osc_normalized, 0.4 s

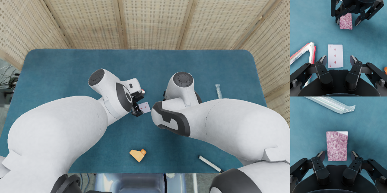R 526 -122 17, 0 0 -100, -92 -38 1, 72. L 512 37 62, 2 -42 -91, -92 -36 15, 66. Camera 248 2 856, 37 1 -93, 6 -100 2

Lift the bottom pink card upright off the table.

[-0.002, -0.001, 0.000, 0.000, 0.000, 0.000, -0.70, 0.001, 0.001, 0.000, 0.000, 0.000, 0.000, -0.55]
